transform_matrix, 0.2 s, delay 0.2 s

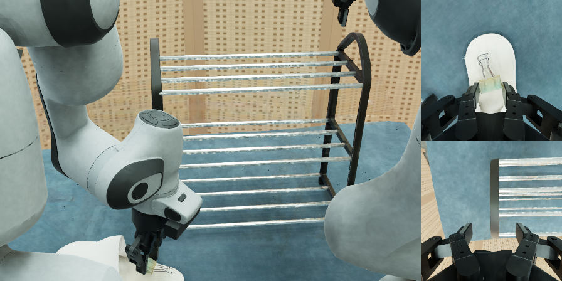R 486 -377 466, 18 -2 -98, 14 99 1, 62. L 347 83 52, 7 11 -99, -79 62 2, 33. Camera -424 119 779, 84 -18 -51, -21 -98 0
right matrix: -0.974 0.137 0.181 0.486 0.136 0.991 -0.018 -0.377 -0.181 0.007 -0.983 0.466; gripper: 0.062
left matrix: -0.613 -0.787 0.069 0.347 -0.779 0.616 0.115 0.083 -0.133 0.016 -0.991 0.052; gripper: 0.033

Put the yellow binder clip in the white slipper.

right matrix: -0.974 0.137 0.180 0.486 0.136 0.991 -0.017 -0.376 -0.181 0.008 -0.984 0.466; gripper: 0.061
left matrix: -0.598 -0.797 0.083 0.341 -0.790 0.604 0.107 0.088 -0.136 -0.002 -0.991 0.037; gripper: 0.000
